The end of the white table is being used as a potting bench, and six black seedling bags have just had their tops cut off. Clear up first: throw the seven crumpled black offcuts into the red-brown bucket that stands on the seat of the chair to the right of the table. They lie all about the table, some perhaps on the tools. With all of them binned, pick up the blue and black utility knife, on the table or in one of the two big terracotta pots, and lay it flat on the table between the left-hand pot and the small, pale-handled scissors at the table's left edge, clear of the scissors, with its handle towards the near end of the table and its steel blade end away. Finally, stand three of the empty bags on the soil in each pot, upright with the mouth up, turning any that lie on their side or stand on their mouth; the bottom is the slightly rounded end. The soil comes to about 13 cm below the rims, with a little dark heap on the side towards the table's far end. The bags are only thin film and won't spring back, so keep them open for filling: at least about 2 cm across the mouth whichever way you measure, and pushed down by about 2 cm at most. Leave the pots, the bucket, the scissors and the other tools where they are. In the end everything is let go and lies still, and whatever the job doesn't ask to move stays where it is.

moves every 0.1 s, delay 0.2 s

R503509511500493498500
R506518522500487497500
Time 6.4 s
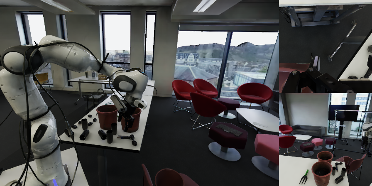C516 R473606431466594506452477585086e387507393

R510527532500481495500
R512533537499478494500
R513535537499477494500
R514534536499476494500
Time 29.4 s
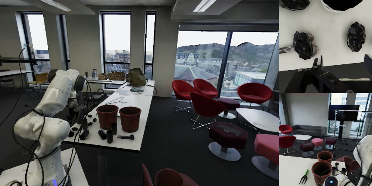C516 R342668555501600499480499402078e386541463

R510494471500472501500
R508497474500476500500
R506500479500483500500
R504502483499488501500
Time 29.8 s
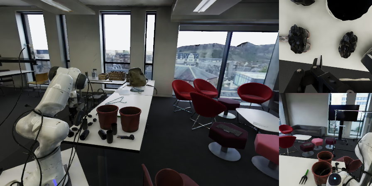C516 R345667550501600499506499400078e389538460

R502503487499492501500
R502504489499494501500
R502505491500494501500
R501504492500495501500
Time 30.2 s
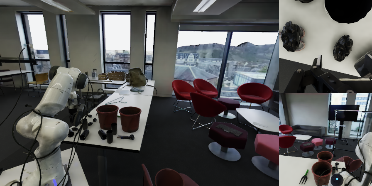C516 R346668547502600499513499401078e390537460

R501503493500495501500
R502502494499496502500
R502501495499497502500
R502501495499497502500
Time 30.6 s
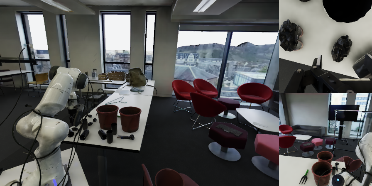C516 R345669546502600499515499401078e390537460

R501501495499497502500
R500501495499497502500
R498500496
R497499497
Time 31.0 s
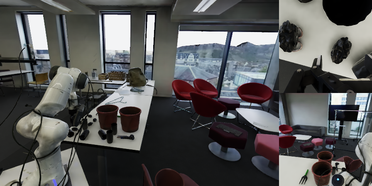C516 R347670546501600499517499401078e391537459

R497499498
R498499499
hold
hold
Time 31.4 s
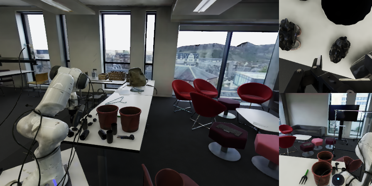C516 R346670545500600499518499402078e392537459

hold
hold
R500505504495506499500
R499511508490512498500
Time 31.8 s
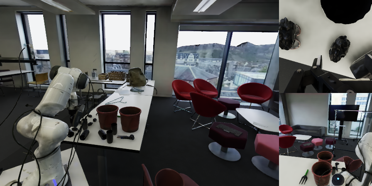C516 R346670545500600498518498402078e392537460

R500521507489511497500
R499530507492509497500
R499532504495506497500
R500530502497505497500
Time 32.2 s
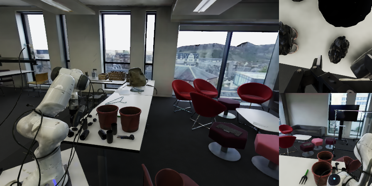C516 R346673546498600491511491401078e392541462

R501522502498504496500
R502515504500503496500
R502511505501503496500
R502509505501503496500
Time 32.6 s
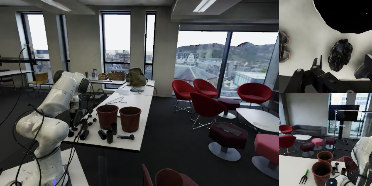C516 R345680544497599487509488401078e392545465

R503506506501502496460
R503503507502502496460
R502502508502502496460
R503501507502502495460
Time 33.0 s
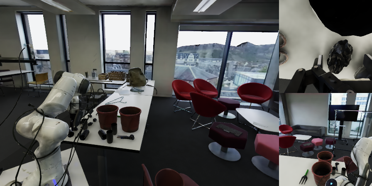C516 R345681543497599487509487401064e392546466

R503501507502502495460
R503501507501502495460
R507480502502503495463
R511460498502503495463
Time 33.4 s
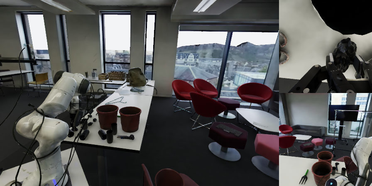C516 R345681544497599487509487401037e392545465

R524450482503504495463
R535446463503505495490
R543456451502506495490
R545468448501507496490
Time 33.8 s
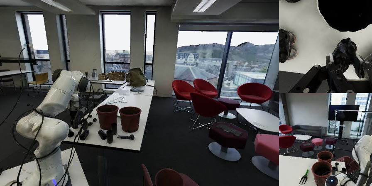C516 R348671544499600491506491401037e392539461

R543477450502507497490
R542484453502507498490
R541488456502506499490
R542489458501505499490
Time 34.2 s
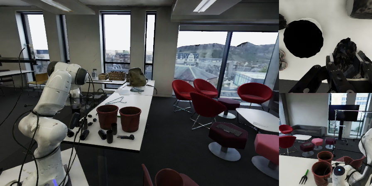C516 R360664533501600492500492400037e395527449

R542490460501505499490
R542491462501505499490
R542491463502504499490
R542492463502504499490
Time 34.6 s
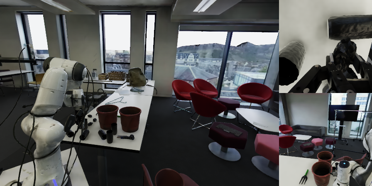C516 R374663522500600493492493401037e396520440

R542493463502504499490
R542494464501505499490
R542494464501505499490
R542495465502505499490
